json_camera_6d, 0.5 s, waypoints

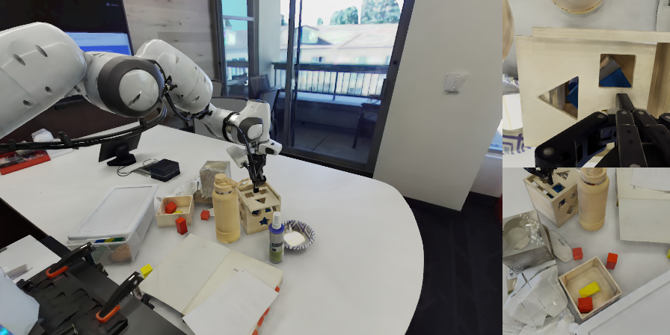R 19 87 971, -2 90 43, -37 -41 83, 0. Camera 658, -2 -89 -45
{"arm": {"position": [0.019, 0.087, 0.971], "rotation": [-0.929, 0.145, -0.340, -0.369, -0.409, 0.835], "gripper": 0.000}}

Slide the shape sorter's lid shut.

{"arm": {"position": [0.010, 0.086, 0.993], "rotation": [-0.940, 0.120, -0.318, -0.338, -0.413, 0.846], "gripper": 0.000}}
